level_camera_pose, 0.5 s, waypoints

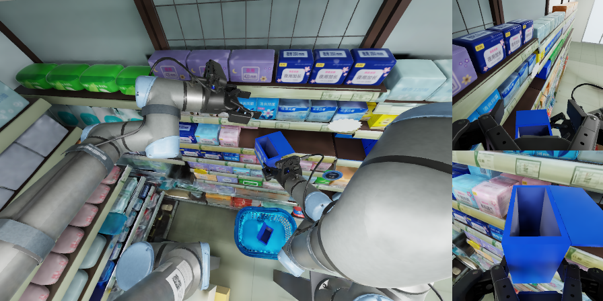R 137 667 364, -26 53 80, 95 -1 32, 63. L 54 359 401, 89 41 22, 25 0 -97, 87. Camera 765, -8 83 55, 100 10 0
R534667341474553580595499532063 L513590350589541522525500403087

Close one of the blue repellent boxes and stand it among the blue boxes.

R552653331432553550559499581023 L513590350589541522525500403088
